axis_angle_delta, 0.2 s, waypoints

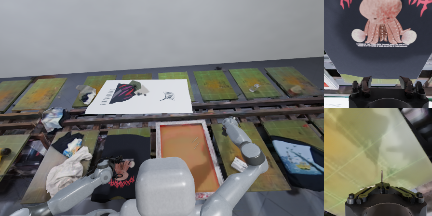R 657 -631 48, 40 -34 -85, 64 77 -1, 2. L 449 283 149, 71 -2 -71, 2 100 0, 63. Camera -114 -34 1176, 70 -3 -71, -7 -100 -3

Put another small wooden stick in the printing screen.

right position: 0.2 3.0 2.0; rotation: 0.37 -0.53 0.76 1.3; gripper: 0.0
left position: 0.0 0.0 0.0; rotation: 0.50 0.04 -0.87 0.4; gripper: 6.4
